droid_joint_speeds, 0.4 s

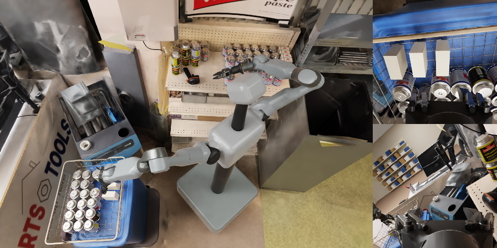R joints -35 -58 -2 127 143 -19 -50, 372 -176 206, 52 78 -34, 56 -61 -56, 89. L joints 74 38 15 -79 28 -31 2, 324 782 -99, 22 27 -94, -73 68 3, 55. Camera -381 694 1503, 39 -33 -86, -65 -76 0

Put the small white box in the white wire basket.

done
